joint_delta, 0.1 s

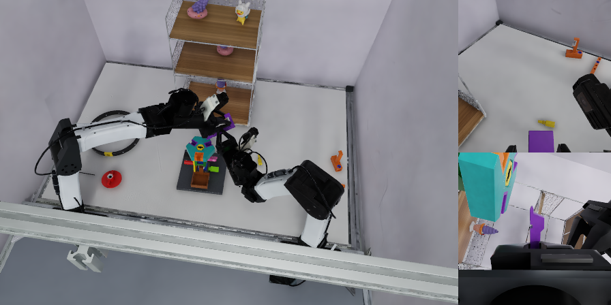R joints 59 96 39 60 29 73, 302 -55 223, 87 50 3, -16 21 96, 12. L joints -55 105 92 -12 7 1, 314 -69 277, 44 -79 -43, -87 -49 -1, 27. Camera -390 -180 1202, 53 7 -84, 15 -99 1

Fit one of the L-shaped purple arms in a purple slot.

R502498503477507479488 L505416424436499507501
